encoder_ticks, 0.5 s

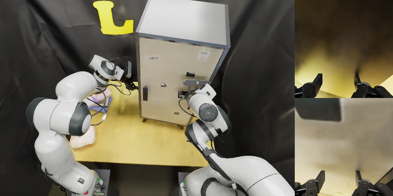R joints 21 -55 -7 -164 -35 151 39, 427 -245 589, 74 -1 -68, -1 -100 1, 63. L joints -25 11 13 -116 -62 124 111, 578 46 439, 4 -74 -67, -100 -8 2, 64. Camera -132 -26 1382, 54 1 -84, 3 -100 1
2285,1420,1968,185,1647,3763,2490,63,1769,2177,2192,725,1346,3456,3309,64

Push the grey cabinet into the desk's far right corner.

2302,1471,1873,225,1622,3819,2398,62,1742,2136,2171,692,1319,3509,3259,63
